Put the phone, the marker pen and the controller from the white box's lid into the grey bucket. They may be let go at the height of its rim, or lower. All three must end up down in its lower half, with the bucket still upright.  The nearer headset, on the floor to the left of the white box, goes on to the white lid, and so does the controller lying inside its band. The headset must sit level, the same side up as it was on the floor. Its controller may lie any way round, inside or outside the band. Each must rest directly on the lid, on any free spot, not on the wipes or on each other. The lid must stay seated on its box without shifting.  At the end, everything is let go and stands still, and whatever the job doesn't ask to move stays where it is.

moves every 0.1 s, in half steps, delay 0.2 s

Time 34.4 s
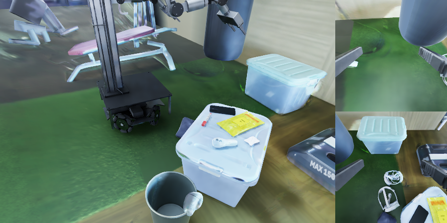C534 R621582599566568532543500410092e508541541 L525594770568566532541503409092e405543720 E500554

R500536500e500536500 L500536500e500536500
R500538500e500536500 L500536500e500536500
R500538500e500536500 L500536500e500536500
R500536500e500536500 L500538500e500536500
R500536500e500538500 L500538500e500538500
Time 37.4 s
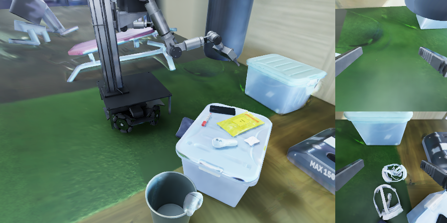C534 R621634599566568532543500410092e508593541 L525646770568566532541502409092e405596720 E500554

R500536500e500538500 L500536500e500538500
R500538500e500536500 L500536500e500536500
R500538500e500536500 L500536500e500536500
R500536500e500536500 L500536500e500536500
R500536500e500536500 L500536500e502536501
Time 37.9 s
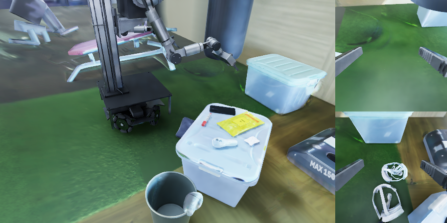C534 R621643599566568532543500410092e508602541 L525655770568565532541503409092e405605720 E500554

R500536500e500536500 L501536498e500536500
R500536500e500536500 L500538500e500536500
R500536500e500536500 L500538500e500536500
R500536500e500536500 L500536500e500536500
R500538500e500538500 L500536500e500538500
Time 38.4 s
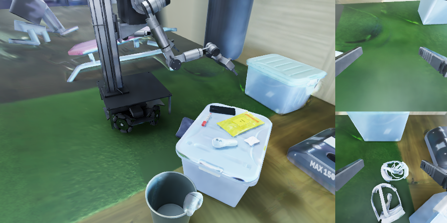C534 R621652599566568532543500410092e508611541 L525664770568566532541503409092e405613720 E500554

R500536500e500538500 L500536500e500538500
R500536500e500536500 L500536500e500536500
R500536500e500536500 L502536501e500536500
R500538500e500536500 L500536500e500536500
R500538500e500536500 L500536500e500536500
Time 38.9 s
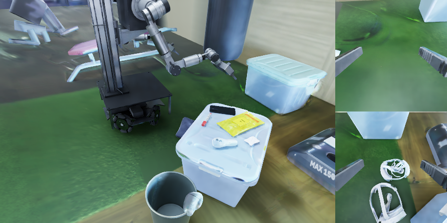C534 R621661599566568532543500410092e508619541 L525672770568565532541503409092e405622720 E500554

R500524500e500524500 L500524500e500524500
R500512500e500512500 L500512500e500512500
R500506500e500508500 L500506500e500508500
R500506500e500510500 L500506500e500510500
R500506500e500512500 L500506500e499512502
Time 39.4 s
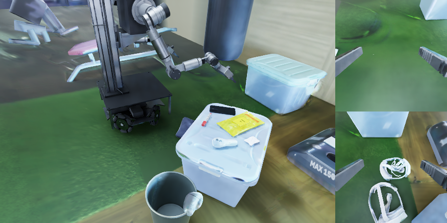C534 R621666599566568532543500410092e508625541 L525678769568566532541503409092e405627720 E500554

R500506500e500510500 L500508500e499510502
R499506497e501506498 L500506500e500506500
R498506499e501508498 L500506500e500508500
R500506500e500510500 L502506501e502510501
R500506500e502512501 L502506501e502512501
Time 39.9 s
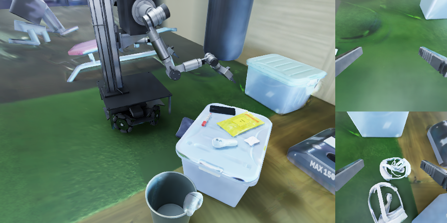C534 R621667599566568532543500410092e508626541 L525680770568566532541503409092e405629720 E500554

R500508500e500510500 L500506500e500510500
R500506500e500508500 L500504500e500508500
R500506500e502510501 L500506500e500510500
R500506500e502512501 L500506500e500512500
R500506500e500508500 L500508500e500510500
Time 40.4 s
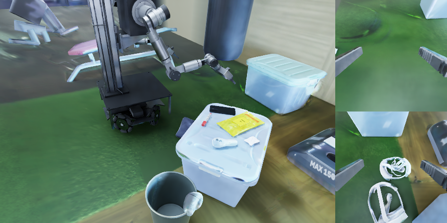C534 R621669599566568532543500410092e508627541 L525681770568566532541503409092e405630720 E500554

R500506500e500506500 L500506500e500506500
R500506500e502508501 L500506500e499508502
R500506500e502510501 L500506500e499510502
R500504500e503510499 Le500510500
Re500506500 Le500506500
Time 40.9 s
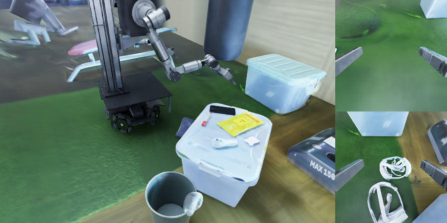C534 R621670599566568532543500410092e508628541 L525682770568566532541503409092e405631720 E500554

Re500502500 Le500502500
Re500502500 Le500502500
Re500502500 Le500502500
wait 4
Re502506501 L500506500e500508500
Re502512501 L500512500e500514500
Re504518500 L500516500e499520502
Re504518500 L500518500e500520500
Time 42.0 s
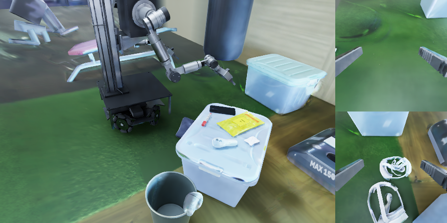C534 R621671599566568532543500410092e508629541 L525683770568566532541503409092e405632720 E500554

Re504518502 L500516500e500520500
Re504518502 L500518500e500518500
Re506518501 L500514500e500518500
Re506518501 L500516500e500520500
R500496500e505518503 L500516500e499520502
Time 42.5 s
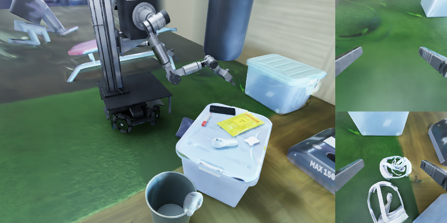C534 R621671599566568532543500410092e508633541 L525687770568566532541503409092e405636720 E500554

Re505518503 L500518500e500520500
R500494500e506516501 L500516500e500518500
R500496500e506516501 L500518500e500518500
R500494500e505516503 L498516499e500518500
Re505518503 L500518500e500520500
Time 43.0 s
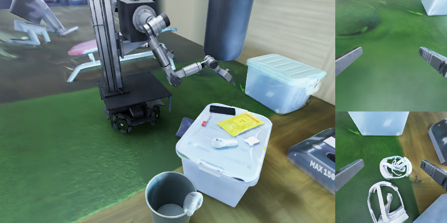C534 R621672599566568532543500410092e509637542 L525691770568566532541503409092e405640720 E500554

R500494500e508518502 L500516500e500520500
Re506518501 L500518500e500520500
R500496500e507516503 L500516500e499518502
R500496500e507516503 L500516500e500518500
R500494500e508516502 L500516500e500518500
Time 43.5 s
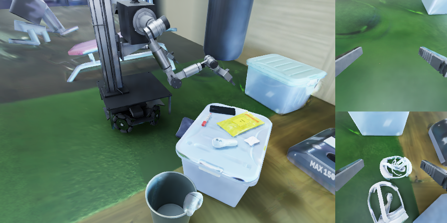C534 R621671599566568532543500410092e510640542 L525694770568566532541503409092e405643720 E500554

R500496500e508516502 L500518500e500520500
R500494500e508518502 L500516500e500520500
Re507518503 L500516500e500520500
R501494498e507516503 L498516499e500520500
Re508516502 L500518500e500518500
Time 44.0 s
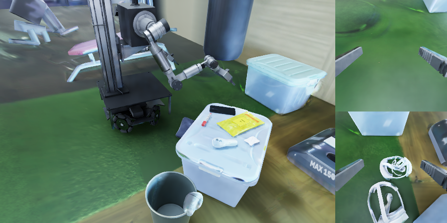C534 R621671599566568532543500410092e512643542 L525698770568566532541503409092e405647720 E500554

R498494499e508516502 L500516500e500518500
Re507516503 L500516500e500520500
R500494500e509516504 L500516500e499520502
Re510516502 L500518500e499520502
R500496500e510516502 L500516500e500520500
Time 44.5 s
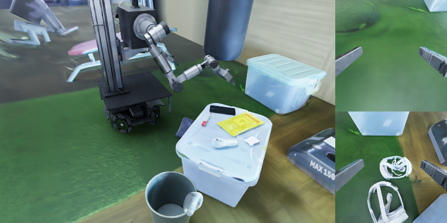C534 R621671599566568532543500410092e513647543 L525702770568566532541503409092e405651720 E500554

Re509516504 L500518500e500520500
R498494499e510516502 L500514500e500518500
R500496500e510516502 L500516500e500518500
R500494500e511514505 L500516500e500518500
Re509516504 L500518500e500518500
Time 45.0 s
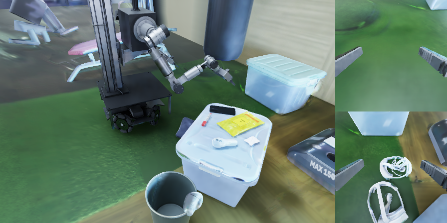C534 R621672599566568532543500410092e514650544 L525705770568566532541503409092e405655720 E500554

R500494500e512514503 L498516499e500520500
Re510516502 L500518500e500520500
R500496500e511516505 L500516500e500520500
Re509516504 L500518500e500520500
R500494500e512514503 L500516500e500518500
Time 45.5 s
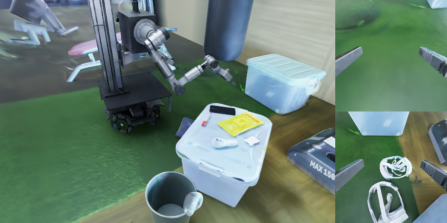C534 R621671599566568532543500410092e516653544 L525709770568566532541503409092e405658720 E500554

R500494500e512514503 L500516500e500518500
R500494500e512514503 L500516500e499518502
Re511514505 L500518500e500520500
R498496499e511514505 L500516500e500520500
Re512514503 L500518500e500520500
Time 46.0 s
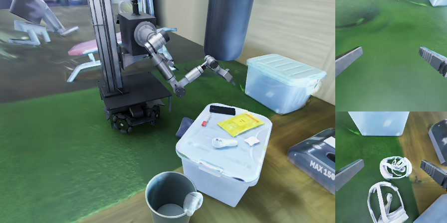C534 R621671599566568532543500410092e518656545 L525713769568566532541503409092e405662720 E500554

R500494500e514512504 L500516500e500518500
R500496500e513514506 L500516500e500518500
R500494500e513512506 L500514500e500518500
R500496500e514512504 L500518500e500518500
R500494500e514512504 L498516499e500520500
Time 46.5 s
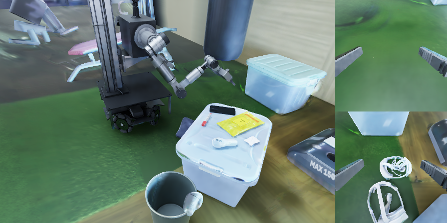C534 R621672599566568532543500410092e520659546 L525717770568566532541503409092e405666720 E500554

Re509510504 L500512500e500516500
R500494500e509508504 L500508500e499512502
Re508506502 L500508500e499510502
R500496500e506504501 L500506500e500508500
Re507506503 L500506500e500510500
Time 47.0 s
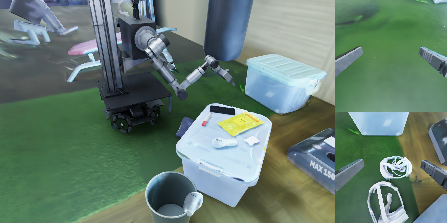C534 R621671599566568532543500410092e521661546 L525720770568566532541503409092e405669720 E500554

Re507508503 L500506500e500512500
Re505506503 L500508500e500510500
Re504504502 L500506500e500506500
Re505506503 L500506500e500508500
Re506508501 L500506500e500510500
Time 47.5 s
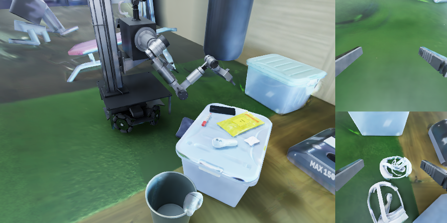C534 R621671599566568532543500410092e522662547 L525721769568566532541503409092e405670720 E500554

Re508508502 L500506500e500512500
Re504508502 L500508500e500510500
Re504506502 L500506500e500508500
Re505506503 L500506500e500510500
Re507508503 L500506500e499512502
